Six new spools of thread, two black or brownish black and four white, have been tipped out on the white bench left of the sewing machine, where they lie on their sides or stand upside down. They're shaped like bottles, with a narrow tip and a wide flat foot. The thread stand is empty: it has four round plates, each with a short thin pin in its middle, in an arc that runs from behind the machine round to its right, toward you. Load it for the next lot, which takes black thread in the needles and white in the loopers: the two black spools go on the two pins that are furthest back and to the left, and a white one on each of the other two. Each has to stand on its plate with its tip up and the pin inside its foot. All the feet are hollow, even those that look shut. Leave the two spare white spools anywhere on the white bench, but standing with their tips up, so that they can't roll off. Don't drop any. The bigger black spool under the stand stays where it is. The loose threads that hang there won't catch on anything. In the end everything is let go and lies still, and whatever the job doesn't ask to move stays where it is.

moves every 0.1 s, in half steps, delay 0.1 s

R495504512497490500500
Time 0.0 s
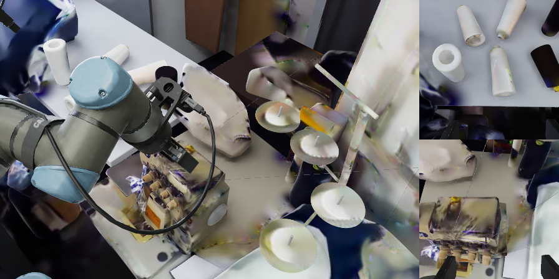C547 R492644373532588535575499434088 L359649496532589533575498434087

R488510526493482498500
R472522560488456495500
R462530585484440493500
R449540606479422491500
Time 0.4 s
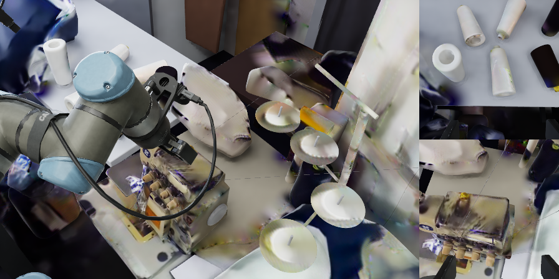C547 R489647380528589535585494448088 L359649496532589533575498434087

R446542609479420491500
R441542613482416489500
R440542611484418487500
R437544611484416485500
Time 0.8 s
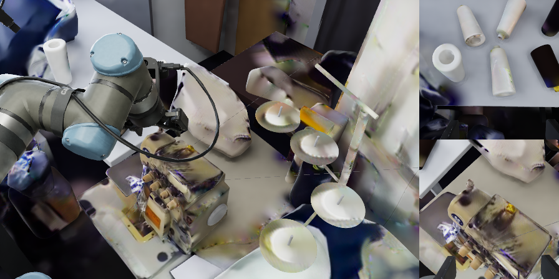C547 R479655400515592535599485498088 L359649496532589533575498434087

R438544610486416483500
R437546608489416483500
R434546608490418482500
R435550605492418481500
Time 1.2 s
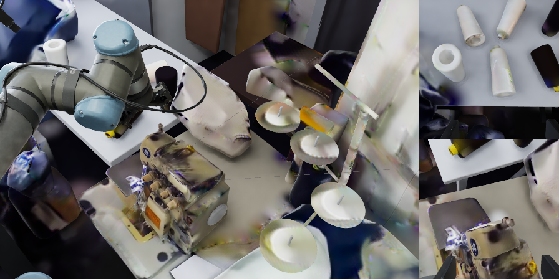C547 R467664420507594532583477550088 L359649496532589533575498434087

R435550605493416480500
R439556601493416480500
R438558600493418477500
R441564594492418475500
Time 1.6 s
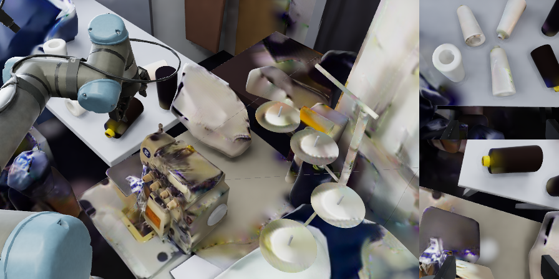C547 R455673439502595530542472586088 L359649496532589533575498434087

R443566590494418474500
R447570586494416474500
R449574585494418474500
R449576585494418471500
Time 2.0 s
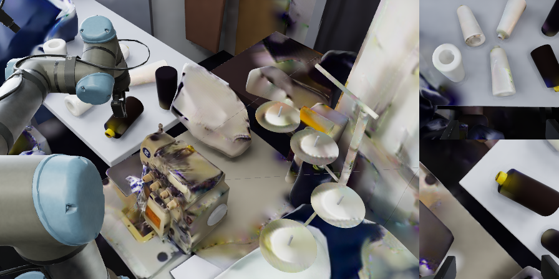C547 R445686455503596527488473596088 L359649496532589533575498434087

R449578582494418471500
R449578580494416471500
R449578580494418471500
R453574574494424471500
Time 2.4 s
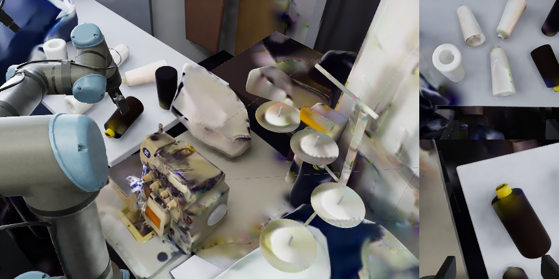C547 R436700470507596526437484576088 L359649496532589533575498434087

R454572570495428473500
R468552548498448479500
R476536533498464486500
R490514513499486493500
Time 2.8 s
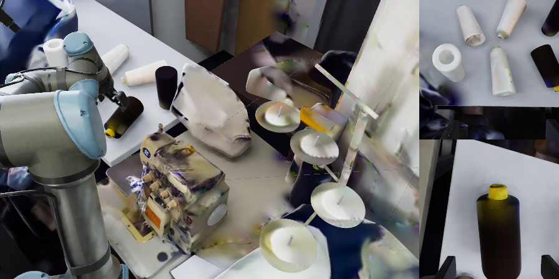C547 R429712482511596527410498544088 L359649496532589533575498434087

R495508507499494498500
hold
hold
hold
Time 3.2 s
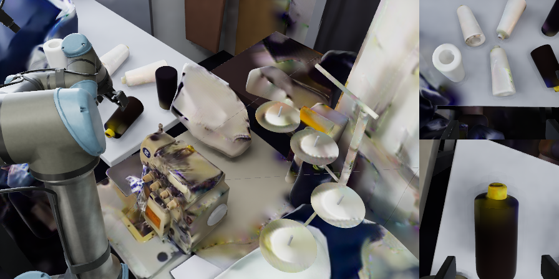C547 R428713483512596527408500540088 L359649496532589533575498434087

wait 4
R501516507
R503534513
R508576525
R513606531
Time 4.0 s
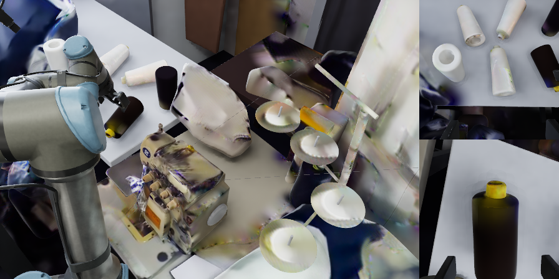C547 R428717485512596527409500540088 L359649496532589533575498434087

R515622530
R513612528
R510580518 L501512510503498503500
R506554513 L502522521504498505500
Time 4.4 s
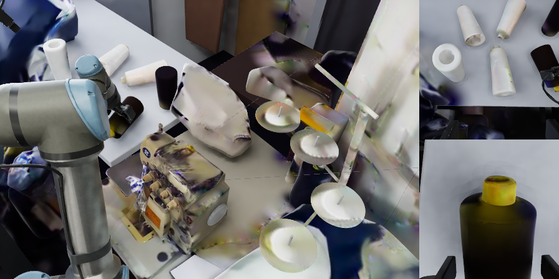C547 R431737490512596527409500540088 L359649496531589533575498434087

R502524506500500500460 L508554546512494511500
R501512502500500500460 L510574565519490513500
R500502500500500500460 L513594578526484515500
R502502499499500498460 L513596581527480514500
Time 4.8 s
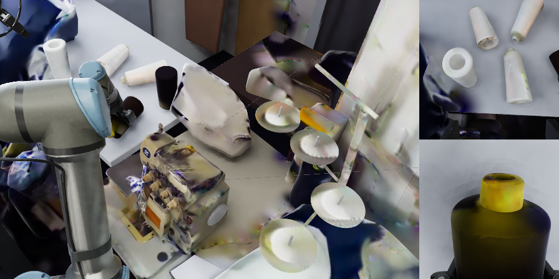C547 R431742492512596527409500540072 L361659505524587542578509438087

R500502497499500498460 L515598574530476511500
R500502497499500498460 L514594566531474508500
R499482498500500500460 L512590555533472501500
R499464498 L511586551533472498500
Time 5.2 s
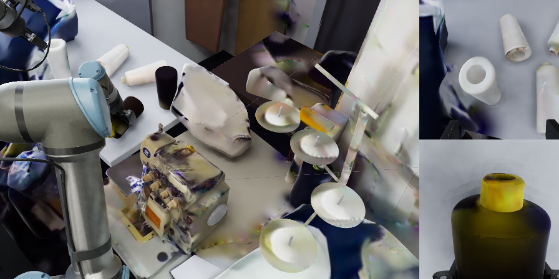C547 R431742492512596527409500541071 L363676519510578561585525454087

R506412498503502503490 L507582539533470493500
R512372498505506503490 L506578532532470491500
R533344490512518508490 L501574520531470484500
R550346484516528513490 L500570513530472483500
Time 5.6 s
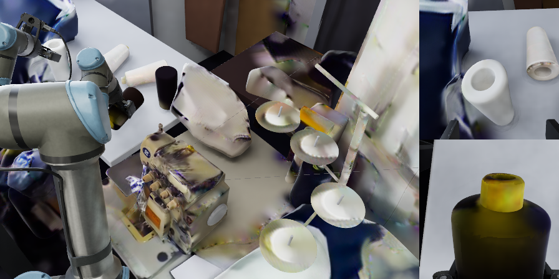C547 R433726491511595528410498543071 L365691526500563577593528477087

R574352479522538520490 L497566505530472480500
R581358478527542522490 L497564500530474477500
R595366479530550527490 L495558494529476475500
R601372480532554528490 L494554490526480475500
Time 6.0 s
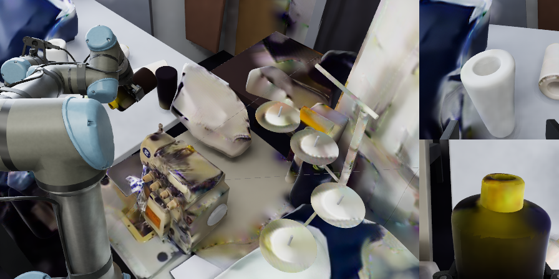C547 R446699487508592539424480562071 L364703527493547588598517498087

R611386479533558533490 L495538491519486482500
R615394478534562537490 L496526493512490487500
R618410476533564542490 L499510496505496493500
R620418474533566545490 L499506498
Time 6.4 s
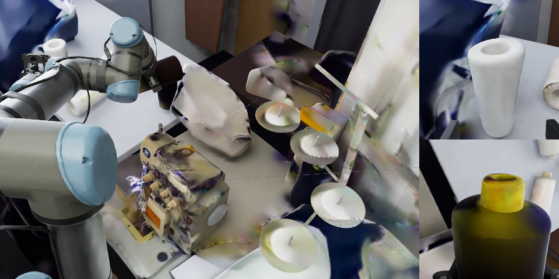C547 R466679483506584555459452578071 L363709526490538592599506508087

R621428473533566548490
R623432472534566550490
R623438469534564552490
R622440467534562552490
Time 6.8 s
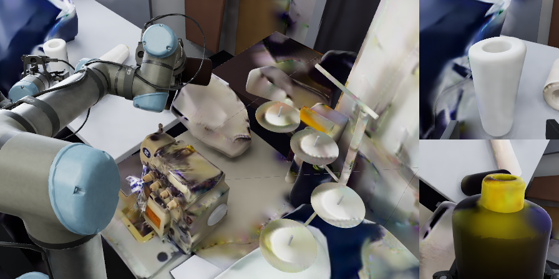C547 R489667478508573568510431572071 L363710525490538592600505509087

R623444466537560556490
R625444465537558556490
R627448461539554559490
R627448458539552559490
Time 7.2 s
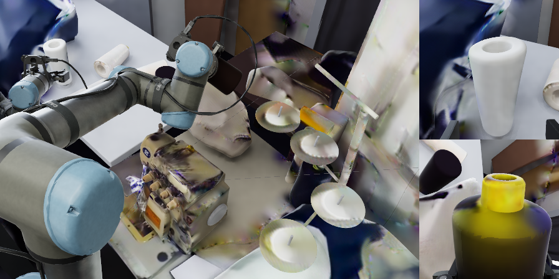C547 R511657472513559580558431542071 L363710525490538592600505509087

R629452454540550560490
R629454451540548560490
R631460444542546559490
R633462440543544558490
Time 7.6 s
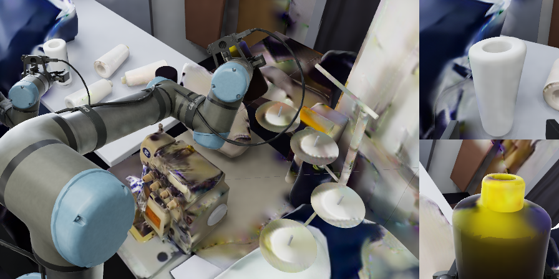C547 R535649463520544588589454502071 L363710525490538592600505509087

R627472437542538556490
R621480439540534553490
R591492452528524539490
R561496467519516526490
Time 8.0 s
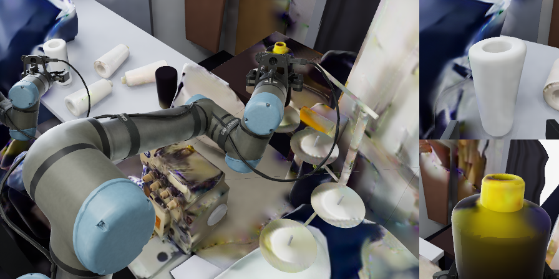C547 R558644452529529591596491472071 L363710525490538592600505509087

R524498485509506511490
R510496494
R500494500
R500496500
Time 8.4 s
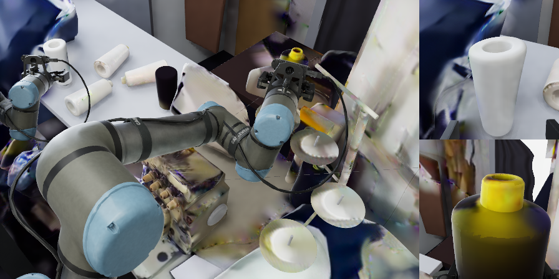C547 R563644449531526591595500467071 L363710525490538592600505509087

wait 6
R500514500 L500506518
R497532500497500500490 L499514535
R497556500 L492532580
R498568501 L485544612
R500558500 L485546618
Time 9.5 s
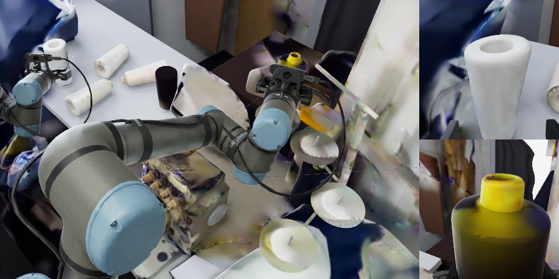C547 R563650449532526591595500467071 L362714535490538592600505509087

R500542500 L489538598
R500522500500500500517 L495526562
R500514500500500500517 L497516542
R500508500500500500517 L499506517500500500460
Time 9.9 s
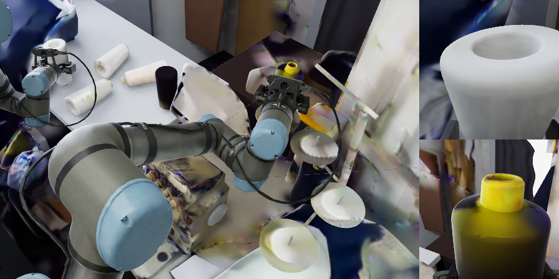C547 R563655449532526591595499467072 L360720551490538592600505509087

R500508500498500501515 L498502510500500500460
R496504485 L498502501500500500460
R490500469 L500502500500500500460
R475482427 L500502500500500500460
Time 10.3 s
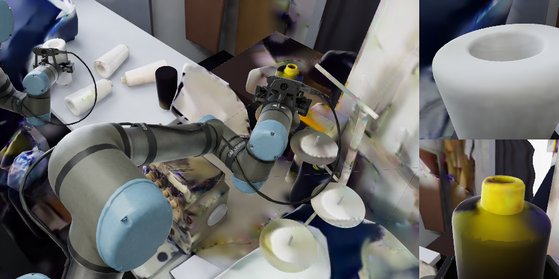C547 R562656448531527591595500467087 L360721553490537592600505509071

R464470399 L500502500500500500460
R432452395503496510500 L500482500
R408444413506494519500 L500464500
R379434450508492535500 L510416497502500496490
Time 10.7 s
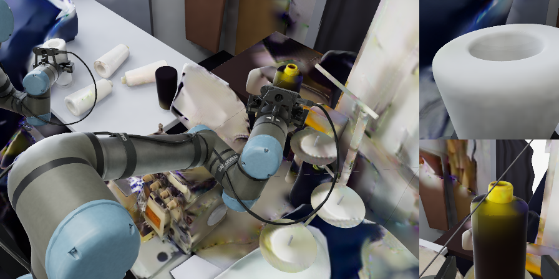C547 R554650431529527592595503469087 L360719553490538592600505509071

R371434478508490540500 L519384492504500492490
R363434509507488549500 L558368472506504474490
R362436517506486547500 L587380455508506457490
R360438527503486550500 L620400440508510441490
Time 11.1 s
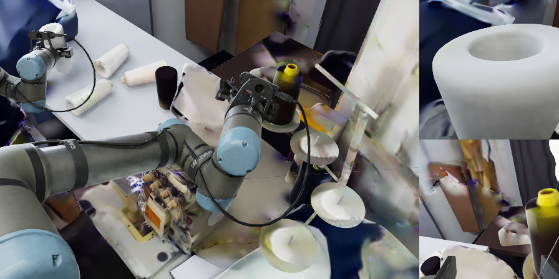C547 R530637428516528595592529476087 L366700550495537593600495508071

R361438528501486551500 L626414435507510437490
R371444528499488548500 L632426430503510432490
R379448524498488544500 L632430427499510430490
R412462517497490531500 L633434424495512429490
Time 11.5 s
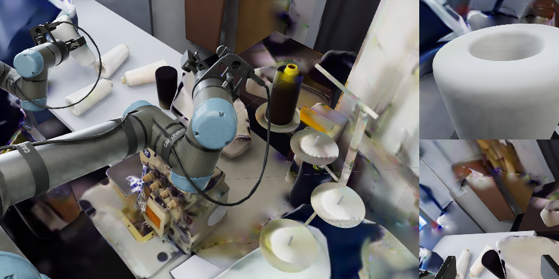C547 R505626433499530595580557483087 L389686538515532593590456501071

R441474511498494523500 L631438423493514430490
R475490505499498508500 L631438420487514429490
R488494502 L630438419483514428490
L628440415479514429490
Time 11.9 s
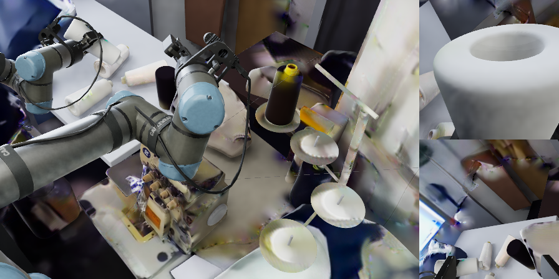C547 R495622435492530595573567485087 L414675523536527589561421500071

L626442414475516430490
L625442410470518431490
L625444410467518433490
L623444407463518437490
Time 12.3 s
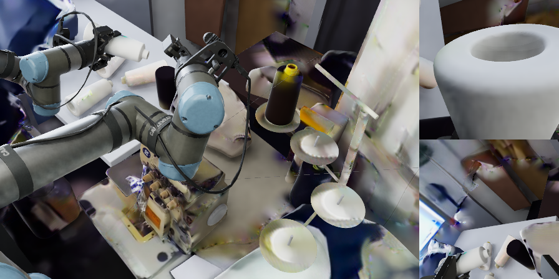C547 R495622435492530595573566485087 L437665507555521581521403511071

L621442405458518438490
L617444403455520441490
L616444402454520442490
L613444399449522446490
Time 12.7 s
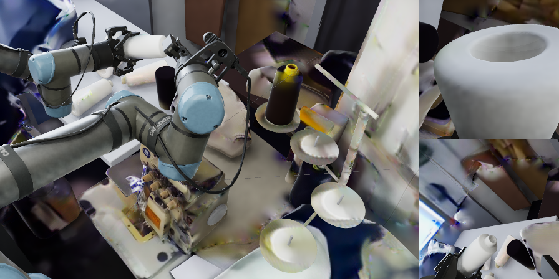C547 R495622435492530595573566485087 L459655490572517568486408537071

L612444397446522449490
L606448400447522453490
L600450405448520457490
L571462429463516471490
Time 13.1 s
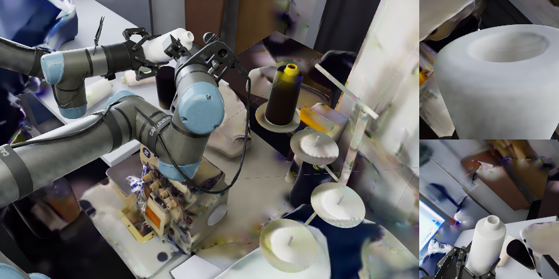C547 R495622435492530595573566485087 L479645472584512552468434567071

L547472450473512481490
L519488479488506492490
L509492489495502497490
hold
